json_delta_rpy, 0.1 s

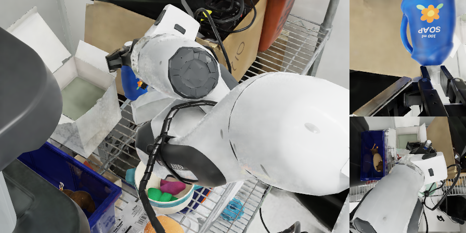R 836 -170 232, 71 -40 -58, 50 87 0, 20. Camera 352 328 872, 38 -50 -78, -80 -60 0

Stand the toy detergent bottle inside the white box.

{"arm": {"position": {"x": 11.8, "y": 12.0, "z": 3.1}, "rotation": {"roll": -0.8, "pitch": -1.8, "yaw": 3.5}, "grip": 0.00}}
